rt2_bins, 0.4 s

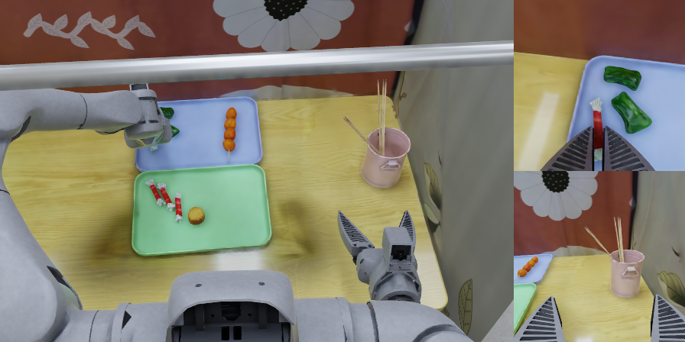R 356 -265 158, 93 -2 -37, -3 -100 -1, 119. L 670 207 30, 50 10 -86, 19 -98 0, 11. Camera -236 -16 1149, 58 -2 -81, -4 -100 0

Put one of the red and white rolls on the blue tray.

0 128 128 128 128 128 128 2 127 129 127 129 128 127 200
